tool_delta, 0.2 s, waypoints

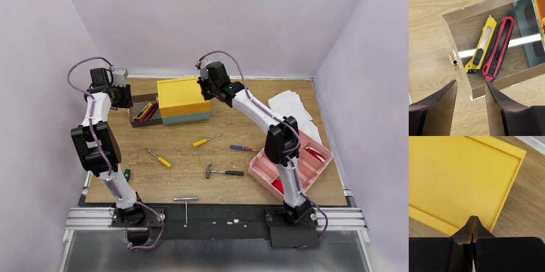R 0 777 666, -46 57 68, 82 0 57, 0. L -341 815 630, 17 74 65, 98 -7 -17, 34. Camera 961, 1 87 49, 100 -1 0

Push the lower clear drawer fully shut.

R482499510500498500500 L500500500500499500499
